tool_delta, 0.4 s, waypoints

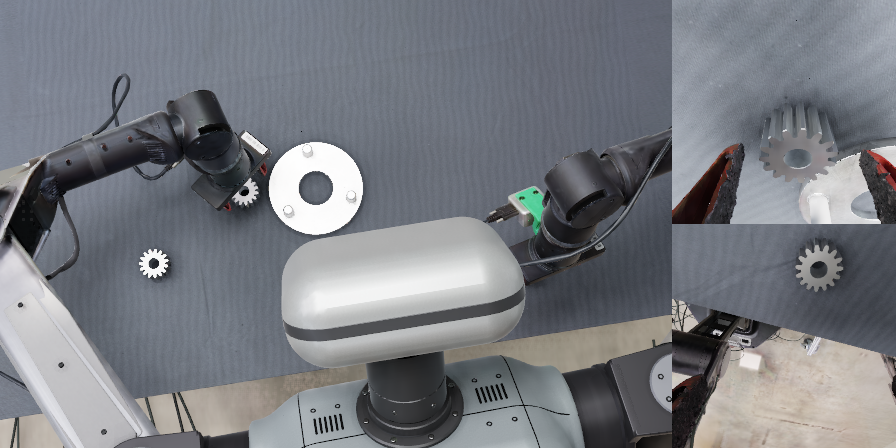R 270 1169 128, 2 96 -29, 92 9 38, 95. L -130 1282 266, 13 98 -12, 66 1 75, 62. Camera 1314, 0 99 17, 100 0 0

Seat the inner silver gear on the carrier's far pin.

L501499508500500501499
